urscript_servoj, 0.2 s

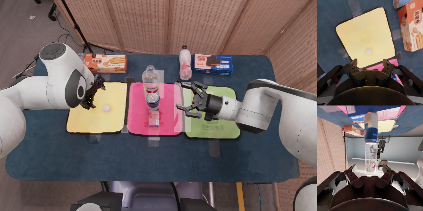R joints -27 23 15 -132 88 92 -19, 515 -92 231, 20 98 5, -98 20 0, 85. L joints -6 6 8 -135 -5 142 -112, 512 266 148, 1 -3 -100, 95 -30 2, 85. Camera 241 -27 842, 34 3 -94, 8 -100 0
servoj([-0.4670, 0.3935, 0.2658, -2.3124, 1.5385, 1.6132, -0.3304]) # right
rq_move(1) # right
servoj([-0.1041, 0.1079, 0.1396, -2.3537, -0.0806, 2.4750, -1.9468]) # left
rq_move(1) # left

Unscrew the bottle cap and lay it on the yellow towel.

servoj([-0.4721, 0.3570, 0.2636, -2.3434, 1.5359, 1.6121, -0.3220]) # right
servoj([-0.1120, 0.1040, 0.1467, -2.3465, -0.0239, 2.4468, -2.0010]) # left
